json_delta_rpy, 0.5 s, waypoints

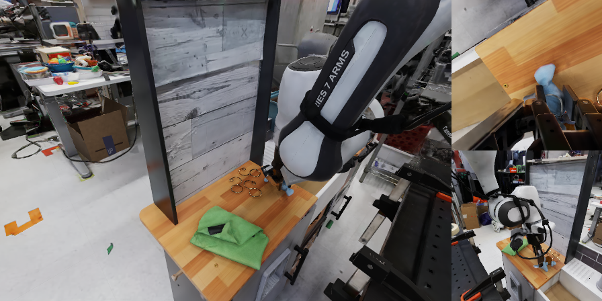R 574 -49 38, 7 -22 -97, 47 87 -16, 26. Camera 366 390 449, 59 -58 -56, -68 -73 4

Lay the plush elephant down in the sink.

{"arm": {"position": {"x": 36.4, "y": -71.3, "z": 91.5}, "rotation": {"roll": 16.5, "pitch": 7.9, "yaw": 18.9}, "grip": 0.00}}
